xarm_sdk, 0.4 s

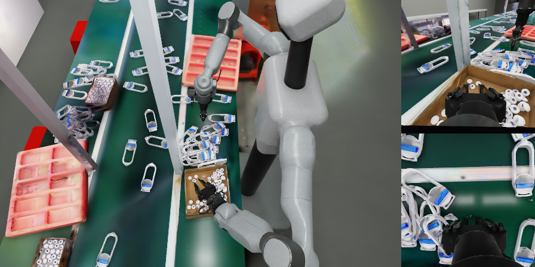R 314 -200 19, 0 0 -100, 1 -100 0, 19. L 335 185 47, 48 -69 -54, -83 -56 0, 28. Camera 306 632 1272, 1 -51 -86, -100 -3 0
right.set_servo_cartesian([314.3, -199.8, 19.2, 180.0, 0.1, 0.6])
right.set_gripper_position(185)
left.set_servo_cartesian([335.0, 184.7, 47.3, -179.6, -57.2, -56.1])
left.set_gripper_position(265)

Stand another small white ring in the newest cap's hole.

right.set_servo_cartesian([314.2, -199.7, 18.3, 179.9, 0.1, 0.7])
right.set_gripper_position(194)
left.set_servo_cartesian([336.7, 187.3, 44.6, -179.7, -57.1, -55.8])
left.set_gripper_position(271)
